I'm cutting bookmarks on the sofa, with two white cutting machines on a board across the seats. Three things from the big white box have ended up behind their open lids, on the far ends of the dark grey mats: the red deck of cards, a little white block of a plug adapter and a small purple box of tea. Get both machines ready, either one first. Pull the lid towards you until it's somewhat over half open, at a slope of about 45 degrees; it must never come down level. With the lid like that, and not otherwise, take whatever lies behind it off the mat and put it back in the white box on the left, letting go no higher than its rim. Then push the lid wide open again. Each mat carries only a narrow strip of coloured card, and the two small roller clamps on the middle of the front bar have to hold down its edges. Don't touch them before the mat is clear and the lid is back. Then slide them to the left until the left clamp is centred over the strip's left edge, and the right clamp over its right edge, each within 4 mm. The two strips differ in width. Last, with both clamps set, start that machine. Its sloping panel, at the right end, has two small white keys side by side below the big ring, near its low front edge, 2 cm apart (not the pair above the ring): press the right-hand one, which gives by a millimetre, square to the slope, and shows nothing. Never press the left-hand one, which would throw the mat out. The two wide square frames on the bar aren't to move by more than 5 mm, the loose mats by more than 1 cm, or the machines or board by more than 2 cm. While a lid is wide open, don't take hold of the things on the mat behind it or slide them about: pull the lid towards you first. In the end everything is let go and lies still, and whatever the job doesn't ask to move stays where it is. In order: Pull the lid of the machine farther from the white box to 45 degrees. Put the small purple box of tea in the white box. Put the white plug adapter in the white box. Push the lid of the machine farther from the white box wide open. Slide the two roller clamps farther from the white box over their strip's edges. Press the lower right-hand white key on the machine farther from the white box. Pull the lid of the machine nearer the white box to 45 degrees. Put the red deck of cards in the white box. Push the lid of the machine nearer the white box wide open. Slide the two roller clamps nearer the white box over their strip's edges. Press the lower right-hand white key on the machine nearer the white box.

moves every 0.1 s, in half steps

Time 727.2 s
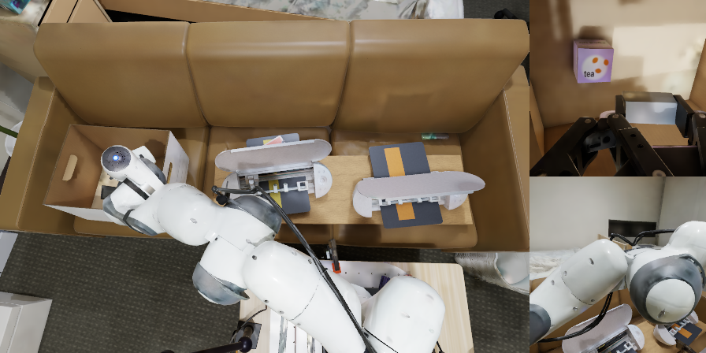C574 R369756320465593511407464508049e483650255

R492512495
R496506500
R500500504
R502496506
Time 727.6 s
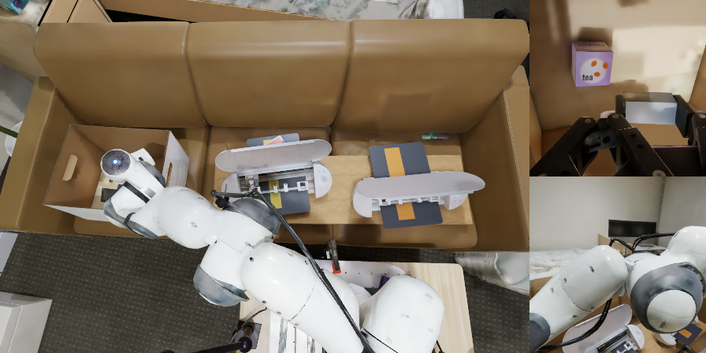C574 R368758320465593512407464507049e482653254

R502496503
R503496501
hold
hold
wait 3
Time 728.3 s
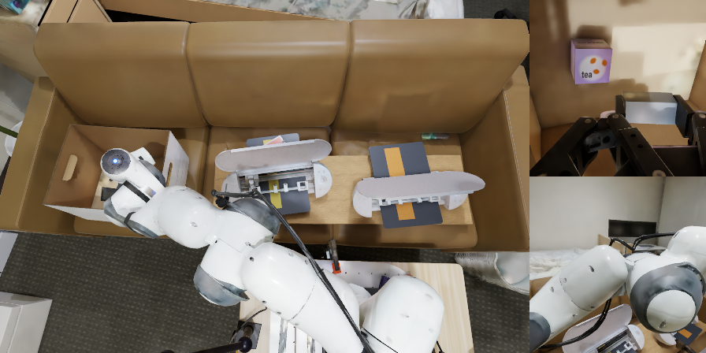C574 R368757320465593512407464507049e482653254

R502500496
R501500494
R501500494
R501500494498500501540
R502498496498500501540
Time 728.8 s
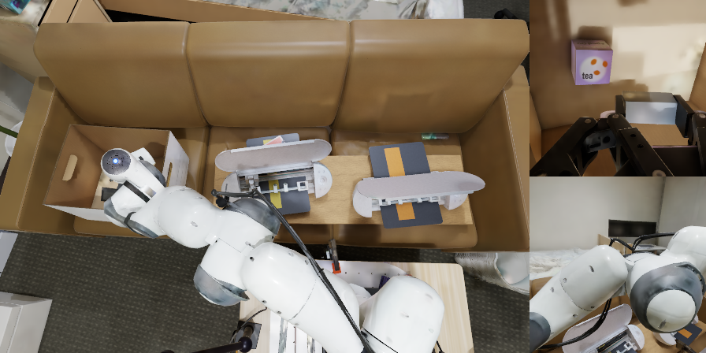C574 R368758320465593512407464507052e482653254

R502498499498500501540
R500496500500500500532
R500496500501500502523
R500498500500500500513
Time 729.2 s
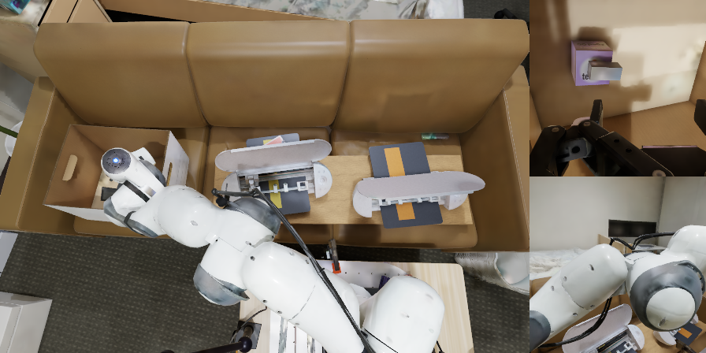C574 R368757320465593511407464508087e482652254

hold
hold
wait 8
R512450497
R526398495
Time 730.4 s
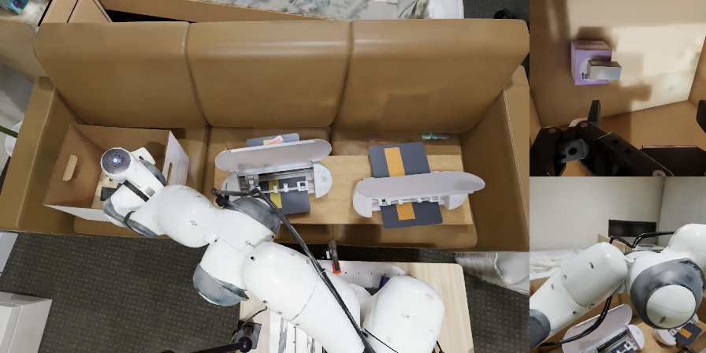C574 R368755320464593512407463508089e483649254

R541340490
R559300484
R575304476
R589326469
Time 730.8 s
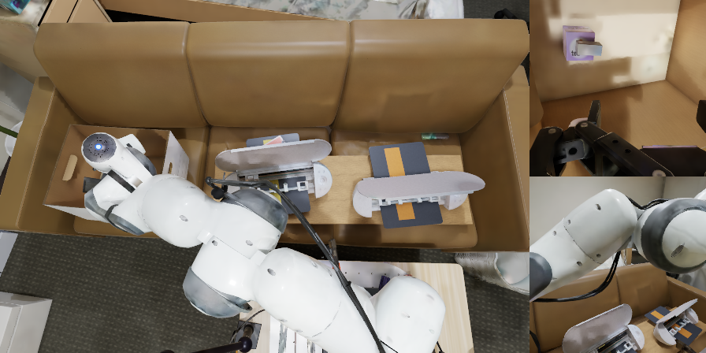C574 R371728322463592514408461508088e486626253

R619386464496496493500
R640434462495494492500
R674480464495494489500
R698506468496494491500
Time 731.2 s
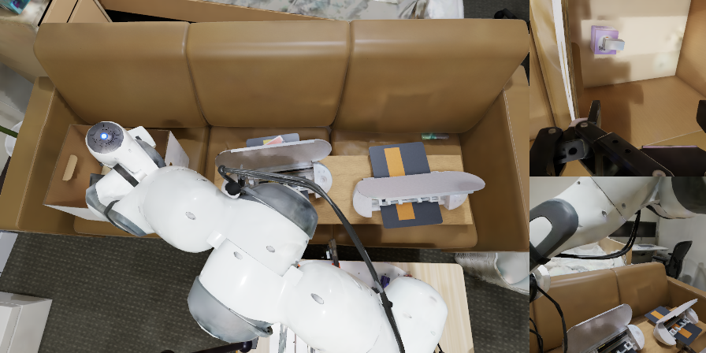C574 R390718319467594512406466508088e496605251

R714512470496494491500
R718506469497492492500
R714494470497492492500
R706488470500492493500
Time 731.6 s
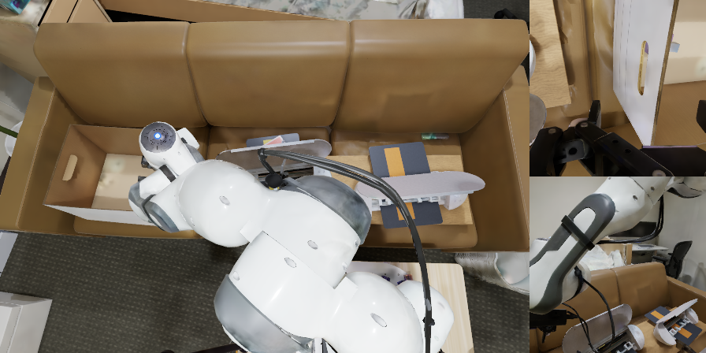C574 R417721317471595509405471506088e507593250

R700484471501494494500
R697484473501494494500
R693486475501494494500
R692486481501494494500
